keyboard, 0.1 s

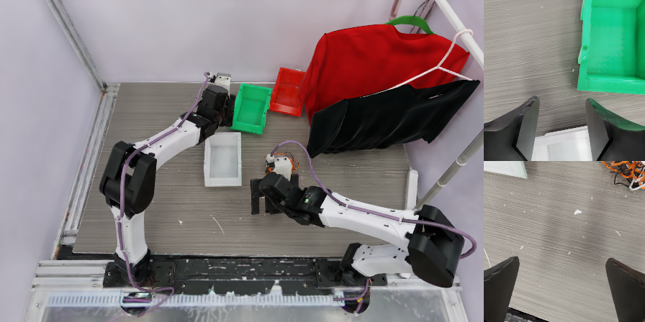R 72 871 362, -28 75 60, 96 18 22, 89. L -75 825 656, 13 55 83, 99 2 -17, 47. Camera 961, -1 87 50, 100 1 0

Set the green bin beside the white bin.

L> d3 f1 w6
